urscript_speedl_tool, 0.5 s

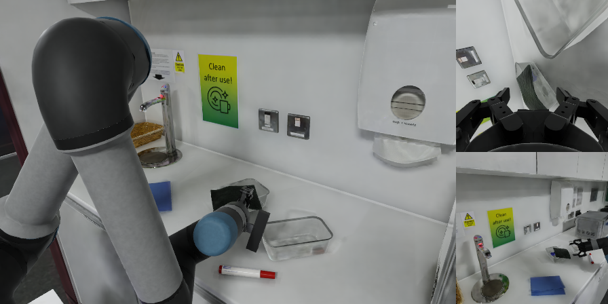R 28 494 705, 23 42 88, -35 88 -33, 78. Camera 573, -1 41 91, 100 3 0

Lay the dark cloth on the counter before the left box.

speedl(in_tool([-0.001, 0.000, 0.024, 0.01, 0.00, 0.00]), a=5)
rq_move(147)
